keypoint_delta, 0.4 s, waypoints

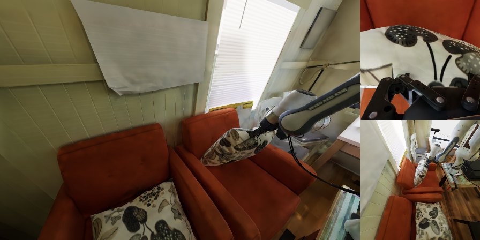R 477 454 556, -15 95 27, -88 -1 -47, 88. Camera 548, 2 52 86, 100 -3 0

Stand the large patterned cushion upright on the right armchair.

R488490526504499503497501498
